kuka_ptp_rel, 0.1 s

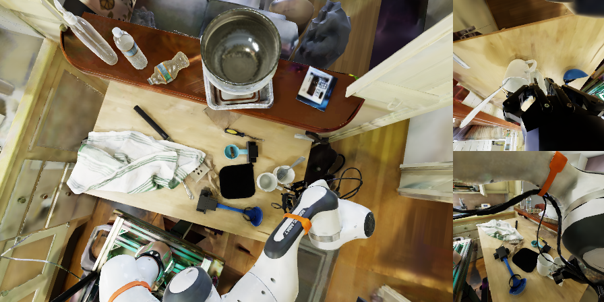R joints -58 44 21 -76 5 100 -133, 525 -393 110, 0 45 -89, -100 1 0, 27. Camera 486 -137 989, 10 5 -99, 42 -91 0

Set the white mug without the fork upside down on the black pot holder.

PTP_REL {A1 0.03, A2 0.00, A3 0.06, A4 -0.80, A5 0.00, A6 0.82, A7 0.00}
GRIP(27.0)
